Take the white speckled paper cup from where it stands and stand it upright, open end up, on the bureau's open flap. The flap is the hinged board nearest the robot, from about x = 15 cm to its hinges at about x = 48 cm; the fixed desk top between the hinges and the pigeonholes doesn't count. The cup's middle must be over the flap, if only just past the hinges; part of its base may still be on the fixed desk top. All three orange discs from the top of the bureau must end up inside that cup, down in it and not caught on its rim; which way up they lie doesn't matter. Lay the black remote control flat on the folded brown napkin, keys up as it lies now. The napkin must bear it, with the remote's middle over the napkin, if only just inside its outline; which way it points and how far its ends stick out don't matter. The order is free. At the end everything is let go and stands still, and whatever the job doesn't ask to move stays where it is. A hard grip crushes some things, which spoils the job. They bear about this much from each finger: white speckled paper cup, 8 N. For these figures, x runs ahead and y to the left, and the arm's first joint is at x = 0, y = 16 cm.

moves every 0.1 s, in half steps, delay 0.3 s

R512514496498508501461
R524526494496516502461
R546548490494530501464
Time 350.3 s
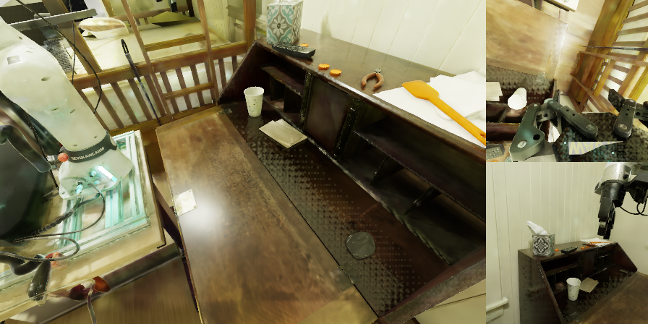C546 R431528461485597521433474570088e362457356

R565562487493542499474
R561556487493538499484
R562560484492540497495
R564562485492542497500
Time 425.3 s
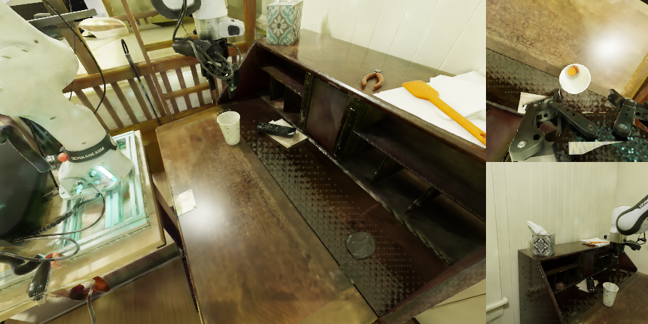C546 R474583408498600500424499565088e380456370

hold
hold
hold
hold
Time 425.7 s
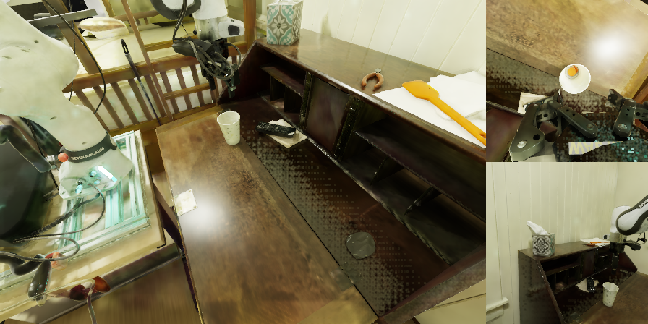C546 R474583408498600500424499565088e380456370

hold
hold
hold
hold
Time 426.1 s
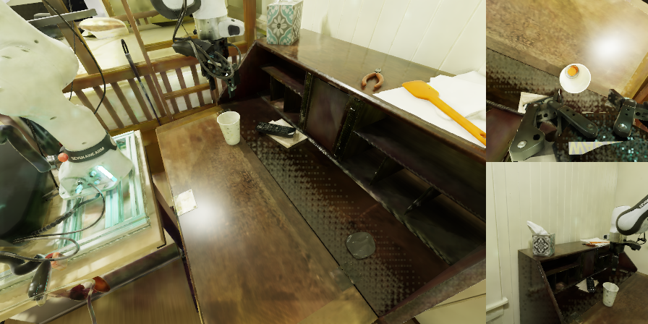C546 R475583408499600500424499565088e380456370

done
